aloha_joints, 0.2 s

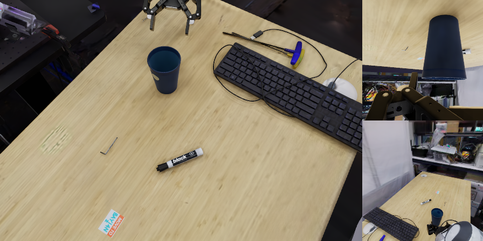R joints 76 46 -21 -107 -41 113 142, 428 316 124, 44 -73 -52, 85 53 -3, 87. Camera 819 -70 696, -31 33 -89, 75 66 -1
[1.327, 0.798, -0.364, -1.862, -0.708, 1.965, 2.487, 1.00]

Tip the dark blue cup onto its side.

[1.338, 0.805, -0.375, -1.850, -0.722, 1.947, 2.502, 1.00]
